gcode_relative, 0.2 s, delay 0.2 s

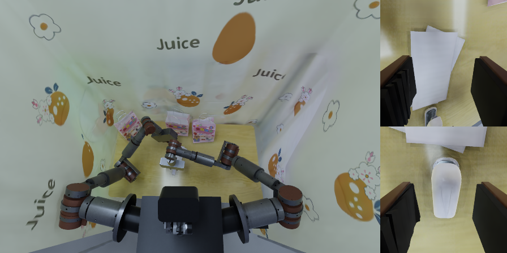R 249 72 62, 0 0 -100, -15 -99 0, 36. L 412 81 93, -15 -49 -86, -6 -86 50, 37. Camera 1 -24 1309, 40 0 -92, 1 -100 1

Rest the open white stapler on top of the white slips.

T1 G91 G1 X0.0 Y0.0 Z0.0 A0.0 B0.0 C0.0 S35.6
T2 G91 G1 X-6.9 Y46.0 Z2.8 A1.1 B2.2 C10.2 S35.3
